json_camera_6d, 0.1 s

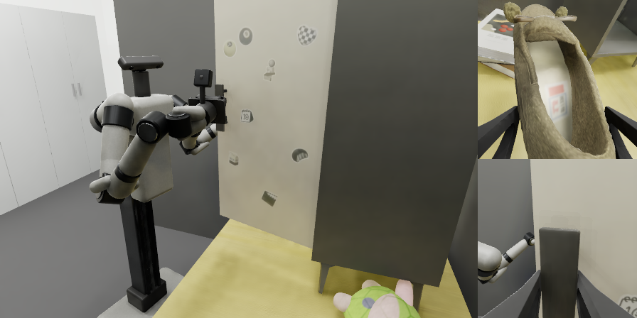R -57 -168 859, 31 -47 83, 95 11 -30, 30. L 185 -101 1457, 66 55 -52, -63 3 -77, 77. Base. Camera 678, 0 -94 -34
{"right": {"position": [-0.057, -0.168, 0.859], "rotation": [-0.047, -0.877, -0.479, 0.948, 0.112, -0.297], "gripper": 0.030}, "left": {"position": [0.185, -0.101, 1.457], "rotation": [0.409, -0.837, -0.363, -0.633, 0.026, -0.774], "gripper": 0.077}, "base": [0.000, 0.000, 0.000]}

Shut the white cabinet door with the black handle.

{"right": {"position": [-0.056, -0.168, 0.856], "rotation": [-0.047, -0.877, -0.478, 0.946, 0.115, -0.304], "gripper": 0.000}, "left": {"position": [0.185, -0.101, 1.457], "rotation": [0.409, -0.837, -0.363, -0.633, 0.027, -0.774], "gripper": 0.037}, "base": [0.000, 0.000, -0.001]}
